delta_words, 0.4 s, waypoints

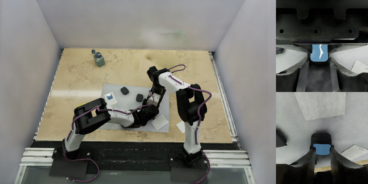R 110 930 462, 0 100 0, 90 0 -43, 31. L 96 945 436, 37 52 77, 90 0 -43, 40. Camera 966, 2 86 50, 100 -2 0

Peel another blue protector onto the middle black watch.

R down 3 tipaway 0 close 3 L tipaway 0 close 4
